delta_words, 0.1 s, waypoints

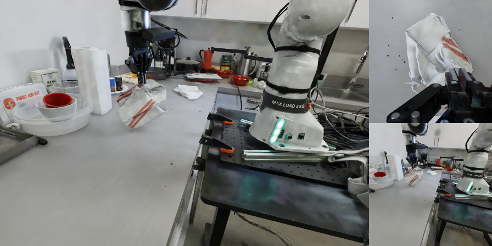R -141 169 646, 6 100 8, -44 10 -89, 9. Camera 373, 3 45 89, 100 -7 0

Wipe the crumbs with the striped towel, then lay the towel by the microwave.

R left 16 up 3 near 54 tipaway 1 cw 2 close 9
